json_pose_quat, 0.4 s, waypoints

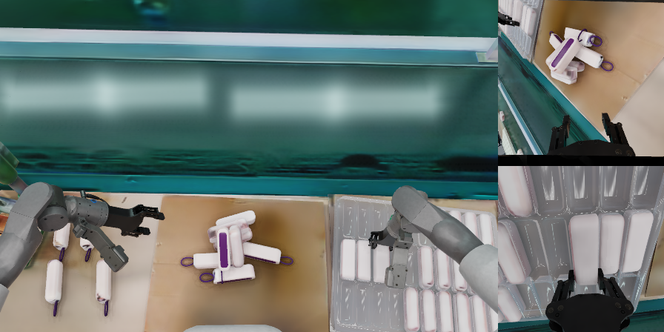R 413 -356 53, 1 0 -100, 10 99 0, 36. L 424 229 152, 14 -66 -74, -42 64 -65, 54. Camera 59 -4 1197, 45 0 -89, 2 -100 1
{"right": {"position": [0.413, -0.356, 0.053], "rotation": [0.003, 0.050, 0.999, 0.000], "gripper": 0.036}, "left": {"position": [0.424, 0.229, 0.152], "rotation": [0.014, 0.225, -0.905, 0.362], "gripper": 0.054}}

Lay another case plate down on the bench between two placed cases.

{"right": {"position": [0.413, -0.340, 0.083], "rotation": [0.005, 0.105, 0.995, 0.000], "gripper": 0.053}, "left": {"position": [0.423, 0.230, 0.152]}}
